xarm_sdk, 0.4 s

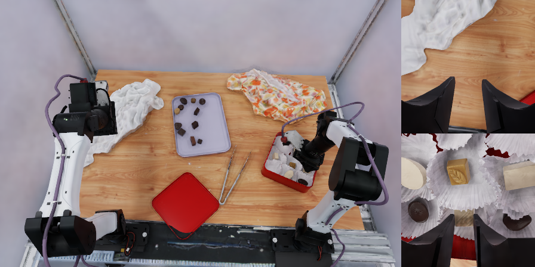R 266 -361 33, 0 24 -97, 91 -40 -10, 23. L 288 335 239, 63 7 -77, 12 -99 0, 32. Camera -168 14 976, 51 3 -86, 4 -100 -1
right.set_servo_cartesian([266.0, -361.5, 33.5, -174.2, -12.6, 65.0])
right.set_gripper_position(231)
left.set_servo_cartesian([287.8, 334.8, 239.5, -180.0, -39.5, 6.6])
left.set_gripper_position(316)

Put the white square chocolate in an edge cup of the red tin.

right.set_gripper_position(380)
left.set_servo_cartesian([288.0, 334.7, 239.5, -179.9, -39.5, 6.6])
left.set_gripper_position(308)
